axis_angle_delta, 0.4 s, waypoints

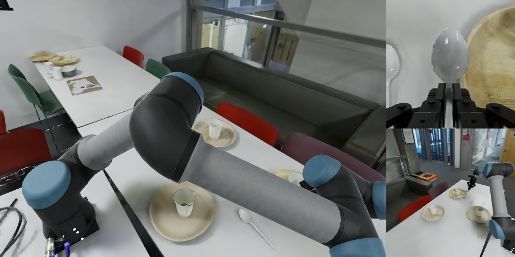R 601 -406 125, 7 57 -82, 99 -12 0, 6. Camera 87 -523 735, 49 63 -60, 80 -60 3

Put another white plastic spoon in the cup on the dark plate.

position: 4.3 1.1 2.2; rotation: -0.96 -0.07 0.25 21.4; gripper: 0.0
